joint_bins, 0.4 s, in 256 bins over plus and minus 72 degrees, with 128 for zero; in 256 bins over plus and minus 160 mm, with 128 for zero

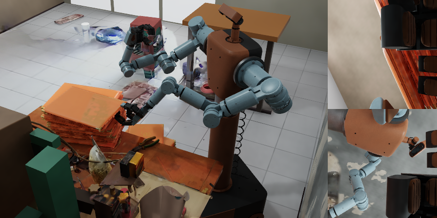R joints 150 -83 68 20 6 118 -79, 317 -378 380, -41 87 -28, -11 -35 -93, 54, tips -73 -70 111, -84 -133 118, -63 -148 116, -14 -81 62, 5 -92 53. L joints -144 -110 -63 59 6 -77 8, 612 24 222, 64 -56 53, 39 -36 -85, 44, tips -73 76 107, -78 129 113, -55 140 112, -12 82 60, 8 92 53. Camera 910 1474 1221, -28 -78 -56, -94 34 0

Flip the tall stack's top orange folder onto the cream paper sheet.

128 128 128 128 128 128 128 96 128 128 128 128 128 128 128 128 128 128 128 128 128 128 128 120 129 124 121 115 121 153 80 128 128 128 128 128 128 128 128 128 128 128 128 128 128 128
